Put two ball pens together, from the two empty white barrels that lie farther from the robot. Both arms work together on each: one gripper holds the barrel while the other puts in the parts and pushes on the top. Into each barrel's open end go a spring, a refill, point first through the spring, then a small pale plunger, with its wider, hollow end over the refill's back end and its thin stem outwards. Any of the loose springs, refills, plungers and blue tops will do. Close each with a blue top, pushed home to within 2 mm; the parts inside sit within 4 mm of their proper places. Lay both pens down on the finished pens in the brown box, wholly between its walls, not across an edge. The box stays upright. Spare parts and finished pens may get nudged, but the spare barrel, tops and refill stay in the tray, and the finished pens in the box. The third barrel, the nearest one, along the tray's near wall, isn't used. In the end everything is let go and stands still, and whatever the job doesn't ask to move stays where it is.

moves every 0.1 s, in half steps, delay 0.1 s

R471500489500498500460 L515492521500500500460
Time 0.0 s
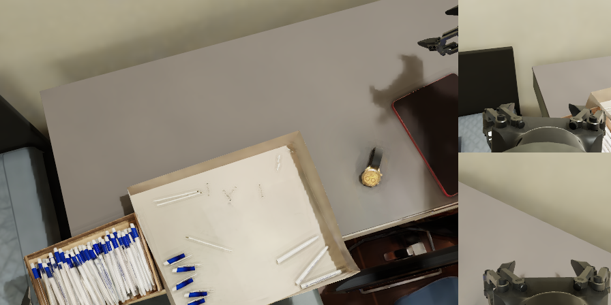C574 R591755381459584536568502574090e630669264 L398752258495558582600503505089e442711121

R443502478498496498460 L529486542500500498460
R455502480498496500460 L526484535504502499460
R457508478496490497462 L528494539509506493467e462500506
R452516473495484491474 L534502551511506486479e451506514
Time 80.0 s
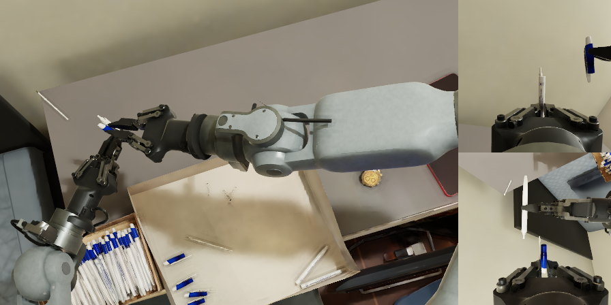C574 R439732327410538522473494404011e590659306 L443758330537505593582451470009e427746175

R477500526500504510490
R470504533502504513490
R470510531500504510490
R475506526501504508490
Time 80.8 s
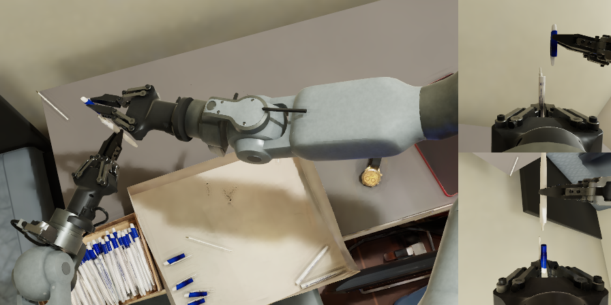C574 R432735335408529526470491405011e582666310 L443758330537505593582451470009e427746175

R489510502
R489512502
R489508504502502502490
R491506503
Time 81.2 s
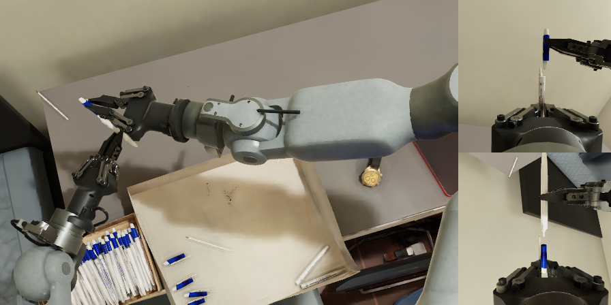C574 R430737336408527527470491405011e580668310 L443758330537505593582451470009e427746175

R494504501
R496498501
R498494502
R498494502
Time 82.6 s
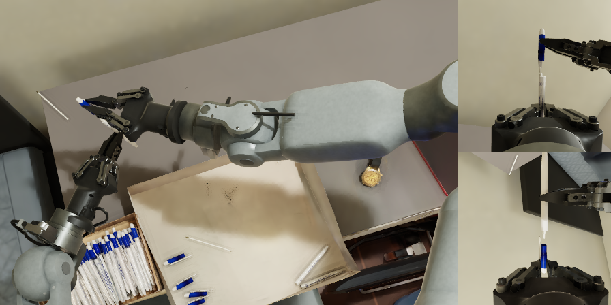C574 R429738336407526527470491405011e579669311 L443758330537505593582451470009e427746175

R504510499
R502506500
R502504500
R502504500
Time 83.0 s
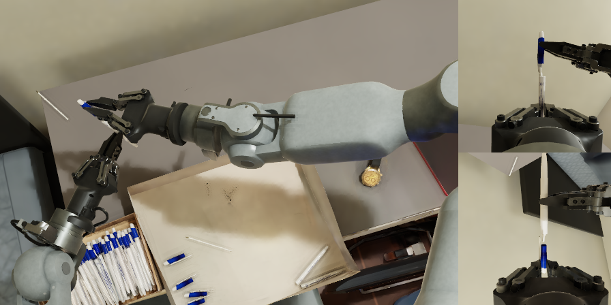C574 R429739336407527527470491405011e579670311 L443758330537505593582451470009e427746175

R502504500
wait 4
R500502500
R502504500
R502506498
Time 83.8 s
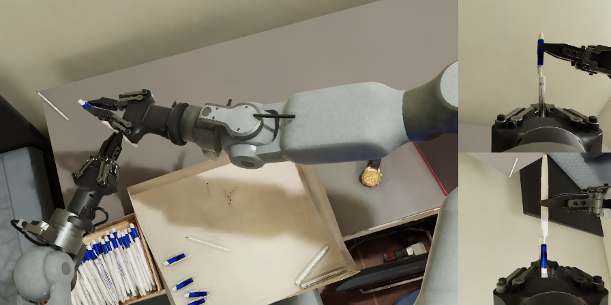C574 R430739336407527527470491405011e579670311 L443758330537505593582451470009e427746175

R502506498
R502506498
R504506499
R507506497
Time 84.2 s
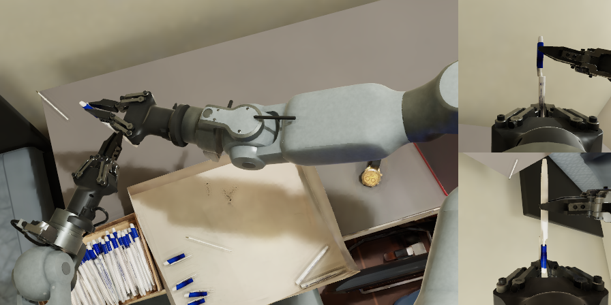C574 R430741335407527527470491405011e579671310 L443758330537505593582451470009e427746175

R509506495
R509506495
R507506495
R503504496
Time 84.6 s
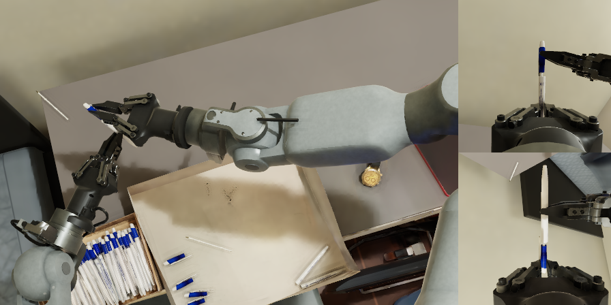C574 R432742335407527527470491405011e580671310 L443758330537505593582451470009e427746175

R500500498
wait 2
R500500498
R500502498
R502504498
R502504498
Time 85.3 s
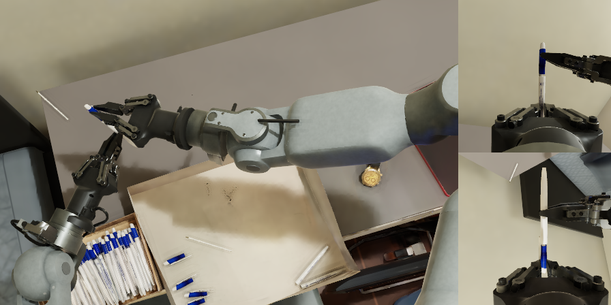C574 R432742335407526527470491405011e580671310 L443758330537505593582451470009e427746175

R502506498
R502506498
R504508499
R504506499
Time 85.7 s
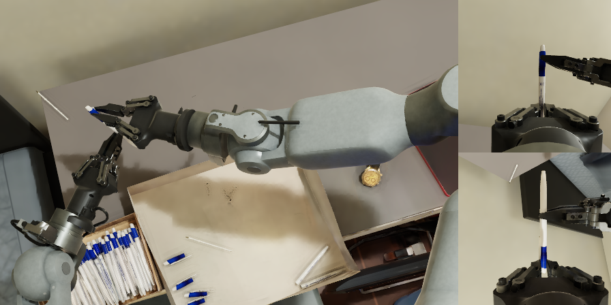C574 R432743334407526527470491405011e580671310 L443758330537505593582451470009e427746175

R502504500
R502504500
R502504500
hold
hold
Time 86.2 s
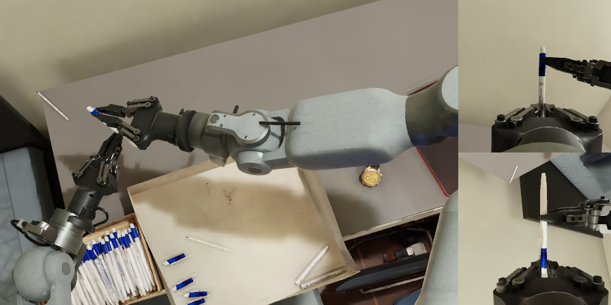C574 R433743334407527527470491405011e580672310 L443758330537505593582451470009e427746175

hold
R502504498
R505508497
R507514497
R507516497
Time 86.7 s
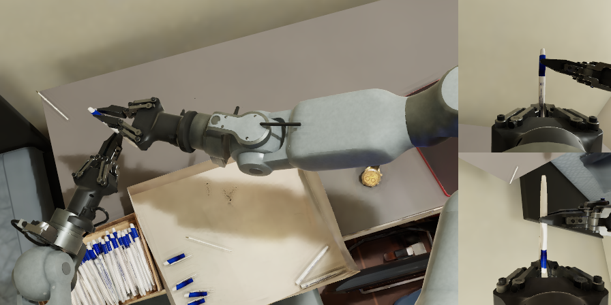C574 R433745334407526527470491405011e580672310 L443758330537505593582451470009e427746175

R507514497
R509516495
R507514497
R505512497
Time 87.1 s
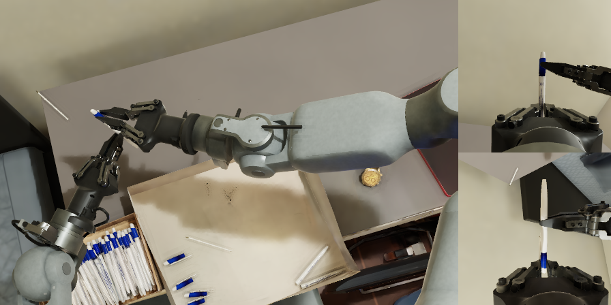C574 R434746334407526527470491405011e581673310 L443759330537505593582451470009e427746175

R504510499
R502506498
R502506498
R502506498
R502506498
R502504498
R502504500
R502504500
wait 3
R500500500
R498496502
R498496502500500500514
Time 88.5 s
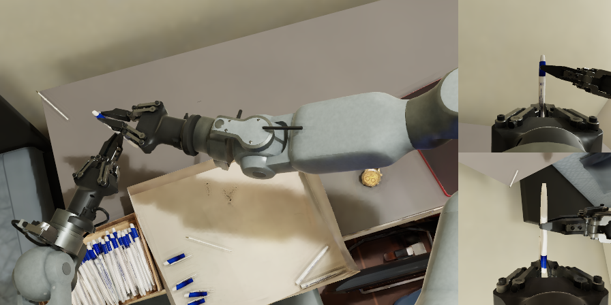C574 R434747333407526527470491405011e581673310 L443759330537506593582451470009e427746175

R498496502500500502512
R498496502500500502509
R493488503 L507504497
R493484503 L507504497
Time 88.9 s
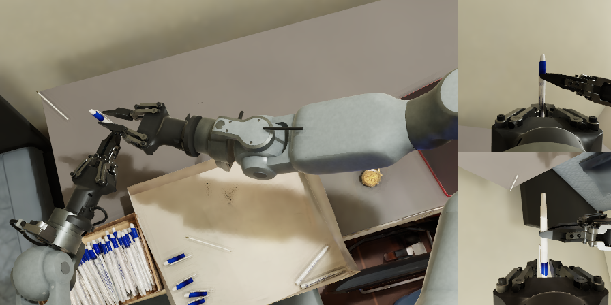C574 R435748333408528527470490405022e581673310 L442758331536505593582452470009e427746175

R493484503 L505504497
R494486501 L502504498
R504480499
R517474497
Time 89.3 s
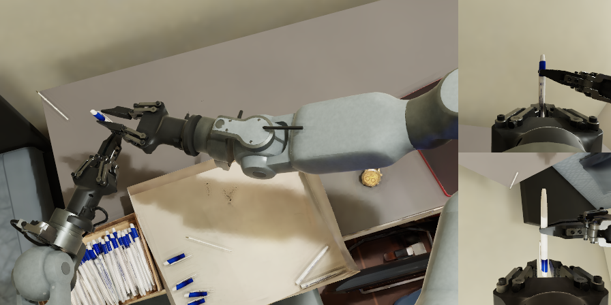C574 R435746333407526527470490405022e583672309 L443758330537505593582451470009e427746175

R534462494
R546454492
R552448491 L492496474
R554446491 L486490451
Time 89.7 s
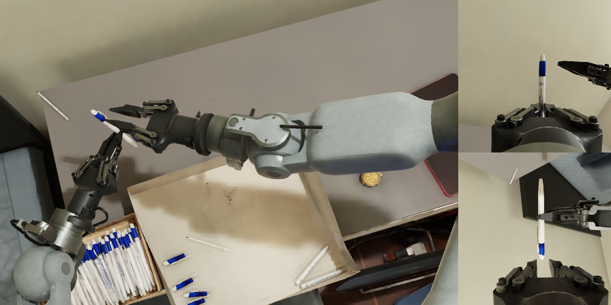C574 R442738331407526527470490405022e590668306 L443758329537505593582451470009e427745173

R538462494 L484492461
R527472499 L487492455499502494492
R523478496 L484494438498506489492
R525476496 L480502430493506491492
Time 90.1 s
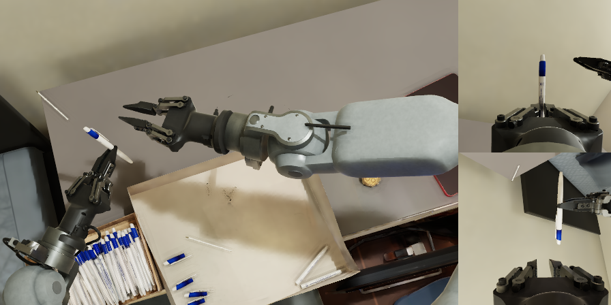C574 R449732330407526527470490405022e598665302 L440757318539504592579447469009e426742164

R517484497 L481504432487504494492
R506494499 L486506431480504497492
L485504433480504499492
L485506434476504500492
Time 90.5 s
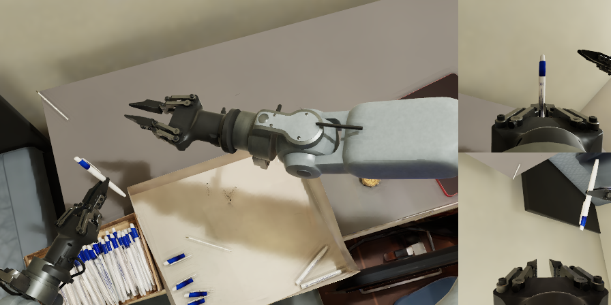C574 R450730330407526527470490405022e601663300 L437759304543515589576440473009e422735153

L487512433469504503492
L491504456481504505492e457456466
L493504460481502507492e448452471
L493518448470502509492
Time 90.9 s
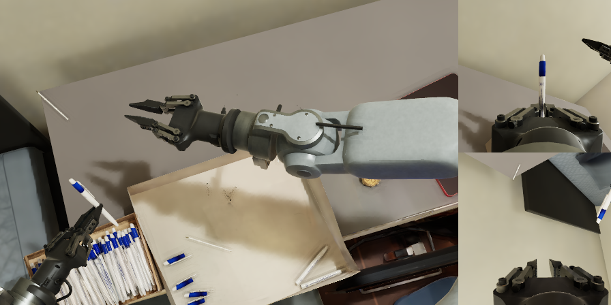C574 R451730330407526527470490405022e601663300 L434762293544532584577438484009e415727145

L495516446468502511492
L492516452467500513492e454452482
L493516456469498513492e431438490
L498522455467500515492
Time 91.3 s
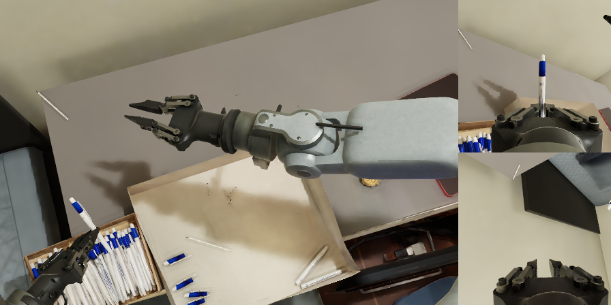C574 R451730330407526527470490405022e601663300 L432767283539556573582442500009e405716142

L501526458467500513492
L500526464469500515492e413430532
L500530465467498515492e417438545
L499528469467498515492
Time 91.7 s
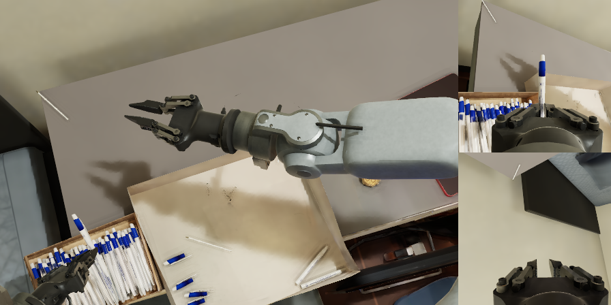C574 R451730330407526527470490405022e601663300 L431774274531576557587453516009e390705147

L500530476469498515492
L499532480469498515492e456494567
L499534484469496515492e462506577
L496536489469496515492
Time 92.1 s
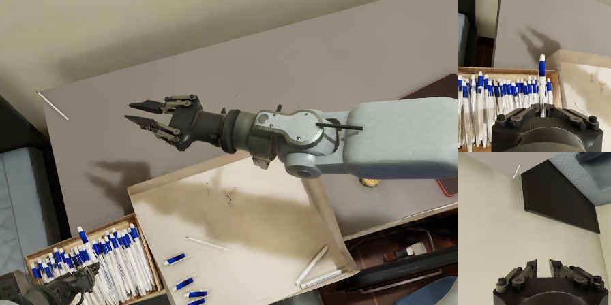C574 R451730330407526527470490405022e601663300 L431781269520591537590468528009e381704160

L499534494471496513492
L500530500478496510492
L500524500482496509492
L498520500487498506492e488502545
